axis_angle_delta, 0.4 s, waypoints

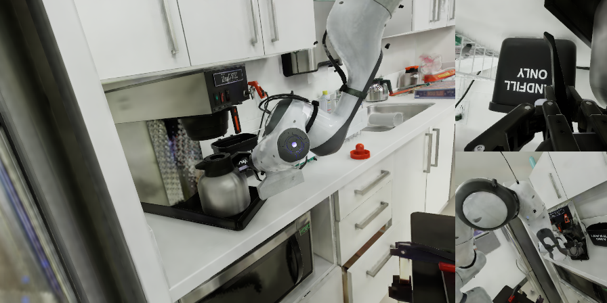R 615 -320 119, 67 -60 -43, 63 77 -10, 16. Camera 222 349 418, 56 -78 -29, -83 -53 -18

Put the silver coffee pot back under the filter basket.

position: -0.2 -0.1 0.1; rotation: -0.72 -0.25 -0.65 0.7; gripper: 0.0
